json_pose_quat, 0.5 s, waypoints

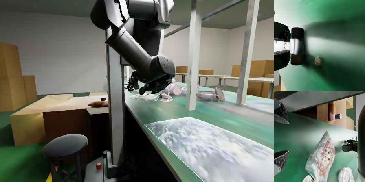R -14 -106 106, 0 87 -49, 100 0 0, 59. L 37 661 16, -13 73 -67, -99 -17 0, 16. Camera -282 -860 264, 26 95 -18, 96 -26 -1
{"right": {"position": [-0.014, -0.106, 0.106], "rotation": [0.357, -0.610, -0.611, -0.357], "gripper": 0.059}, "left": {"position": [0.037, 0.661, 0.016], "rotation": [0.261, -0.698, 0.590, 0.312], "gripper": 0.016}}

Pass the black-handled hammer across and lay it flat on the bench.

{"right": {"gripper": 0.060}, "left": {"position": [0.036, 0.660, 0.015], "rotation": [0.260, -0.700, 0.586, 0.314], "gripper": 0.040}}
